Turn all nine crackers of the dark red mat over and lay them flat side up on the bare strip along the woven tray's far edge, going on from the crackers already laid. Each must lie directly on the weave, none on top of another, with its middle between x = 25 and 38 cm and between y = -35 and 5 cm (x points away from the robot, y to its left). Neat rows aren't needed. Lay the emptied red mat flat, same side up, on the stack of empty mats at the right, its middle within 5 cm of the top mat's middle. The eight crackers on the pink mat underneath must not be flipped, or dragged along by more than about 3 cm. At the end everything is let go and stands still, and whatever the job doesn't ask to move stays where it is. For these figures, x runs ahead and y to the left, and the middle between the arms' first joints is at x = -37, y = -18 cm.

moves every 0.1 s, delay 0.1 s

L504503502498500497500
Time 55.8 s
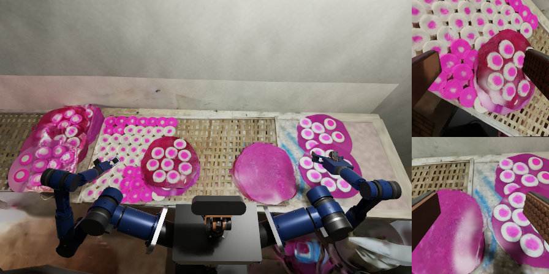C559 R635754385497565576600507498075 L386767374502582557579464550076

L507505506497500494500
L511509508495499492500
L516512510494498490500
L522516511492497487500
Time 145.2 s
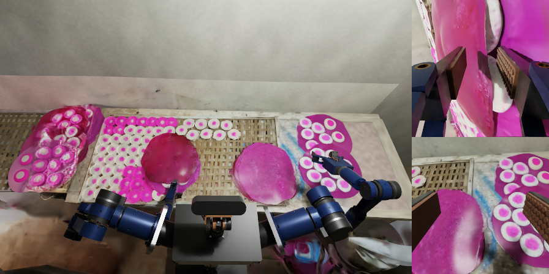C559 R635754385497565576600507498075 L454833375506557582489582444032

L500500500
L500500500
L497505494
L499501494
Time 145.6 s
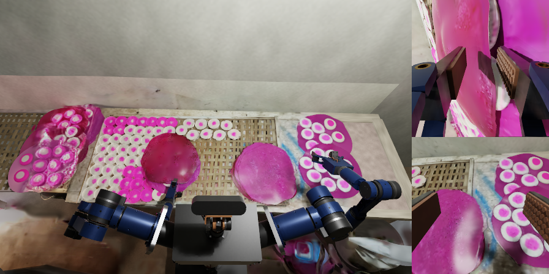C559 R635754385497565576600507498075 L454833377506557582489582444031

L500501498
hold
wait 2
L499498500498500500500
L500495500496500500500
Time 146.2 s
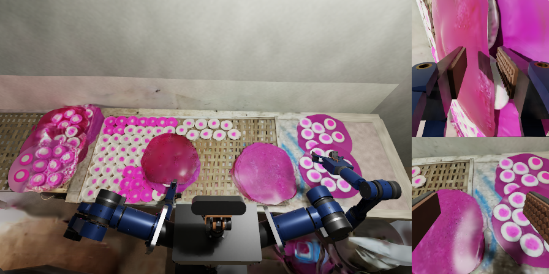C559 R635754385497565576600507498075 L454833376506557582489582443031

L500496500
L501498500
hold
hold
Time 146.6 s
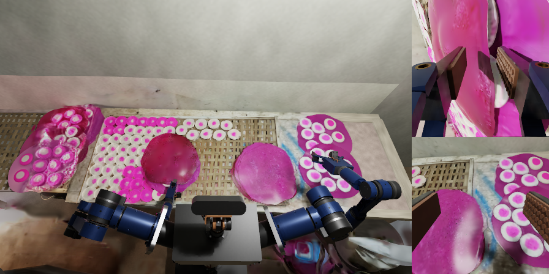C559 R635754385497565576600507498075 L454833375506560580489580441031

L500499503
L500499505
L500499506
L501500506
L501500504
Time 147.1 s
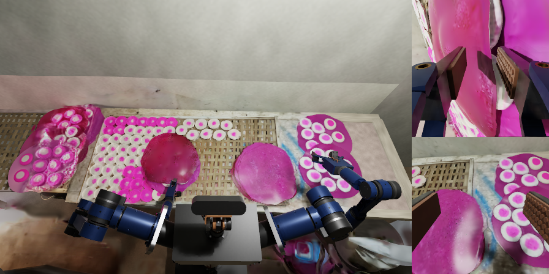C559 R635754385497565576600507498075 L454833377506560580489580441031

hold
hold
hold
L500497500506500500500
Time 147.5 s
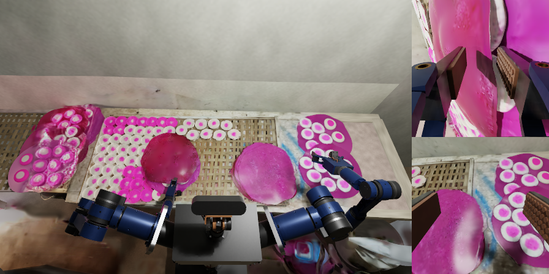C559 R635754385497565576600507498075 L454833378506560580489580441031

L500494499511500500500
L499495498513500499500
L499494500515500499500
L500494501516500500500
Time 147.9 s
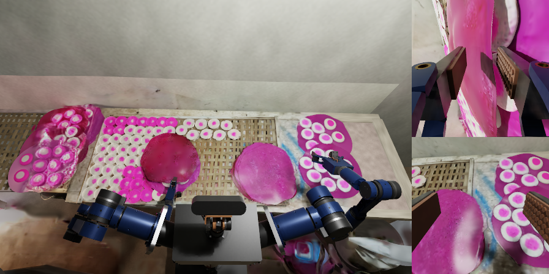C559 R635754385497565576600507498075 L454830378506545589490589456031

L500494501516500499500
L500498500508500499500
hold
hold
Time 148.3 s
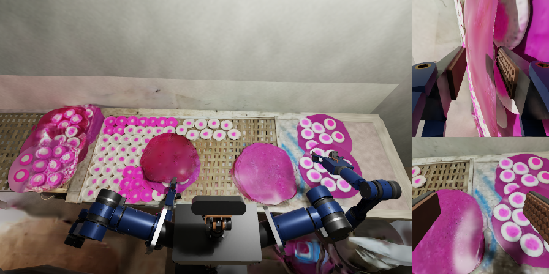C559 R635754385497565576600507498075 L454829379506530595491595471031

hold
hold
L500500499503500500487
L500500499506500500487
L500501499504500500474
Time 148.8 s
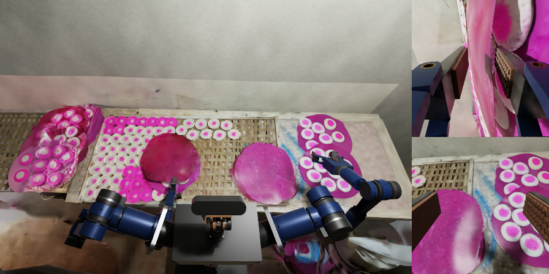C559 R635754385497565576600507498075 L454828379507527596491596474023

L500501499501500500483
L500500500500500500494
hold
hold
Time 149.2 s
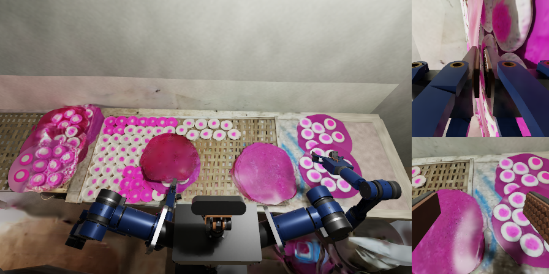C559 R635754385497565576600507498075 L454828378507525597491597476004

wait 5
L500499495501500500497
L500498491502500500497
L499494488503500500498
L499490487504500499498
L500485489509500499498
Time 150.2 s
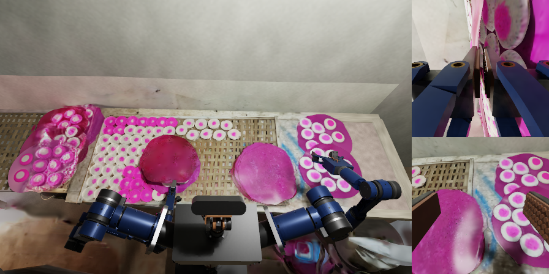C559 R635754385497565576600507498075 L454826375507521598491598480003

L499480491512500499498
L500477495513501499499
L500475498514500499500
L501486500508500500500
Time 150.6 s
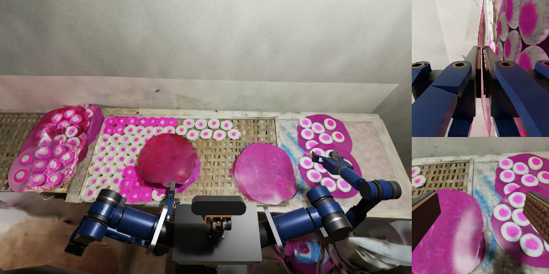C559 R635754385497565576600507498075 L453817372507503600492600498001

L501497500
hold
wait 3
L511500501500503500500
L522499502499506500500
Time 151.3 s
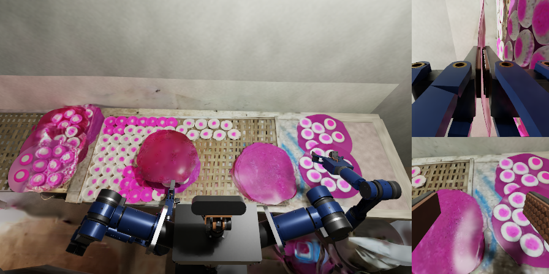C559 R635754385497565576600507498075 L454815372508499600493600502001

L531498503499509500500
L539497504500512500500
L545497504500514500500
L549498503499515500500
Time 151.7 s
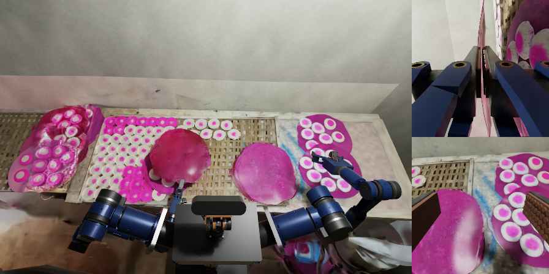C559 R635754385497565576600507498075 L469815373524500597492600502001

L550498502500515500500
L551497502500515500500
L551498502500515500500
L550499501500515500500
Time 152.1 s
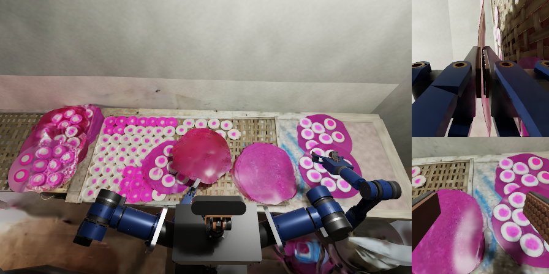C559 R635754385497565576600507498075 L492814373546501589493600503001

L551499500499516500500
L552499499499516500500
L551499499500515500500
L551499499500516500500
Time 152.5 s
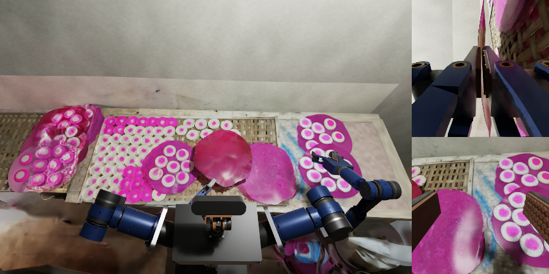C559 R635754385497565576600507498075 L514814373566502576494600503001

L551500497500516500500
L551500497501516500500
L551502496500516501500
L551501496500515501500
